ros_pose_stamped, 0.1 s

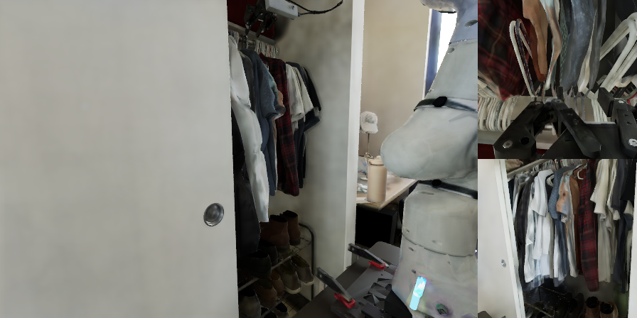R 610 -19 841, 88 -11 -47, 12 99 0, 48. Camera -66 571 403, 80 -59 -12, -59 -80 -3
pose: {position: {x: 0.6096, y: -0.0193, z: 0.8412}, orientation: {x: 0.051, y: 0.855, z: -0.032, w: 0.516}}
gripper: {position: 0.0480}

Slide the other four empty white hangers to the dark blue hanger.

pose: {position: {x: 0.6212, y: 0.0415, z: 0.8450}, orientation: {x: 0.069, y: 0.840, z: -0.043, w: 0.536}}
gripper: {position: 0.0477}
